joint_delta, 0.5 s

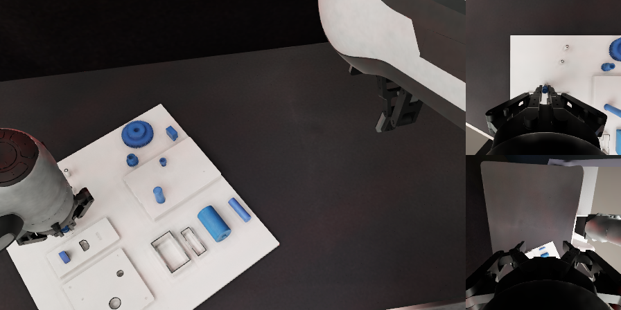R joints 0 -40 0 -152 -1 113 44, 339 -252 316, 2 -1 -100, -100 -3 -2, 85. L joints 13 4 -10 -162 67 174 -133, 371 214 50, 20 10 -98, 43 -90 0, 12. Camera 1 -6 797, 51 -10 -85, -20 -98 0

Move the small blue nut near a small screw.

L500531507524522500484488
